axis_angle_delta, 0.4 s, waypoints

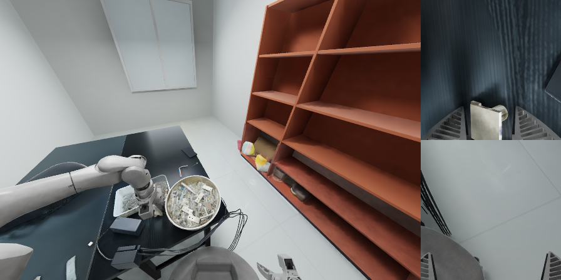R 203 -283 -177, 50 -2 -87, 0 -100 2, 119. L 355 301 19, 3 1 -100, -35 94 0, 51. Base. Camera 48 23 675, 84 1 -54, 1 -100 0

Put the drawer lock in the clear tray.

right position: 0.0 0.0 0.0; rotation: -0.63 0.37 0.69 0.1
left position: -0.5 -0.2 -0.1; rotation: 0.00 0.50 -0.87 0.3; gripper: 5.2
base: 0.0 0.0 0.0
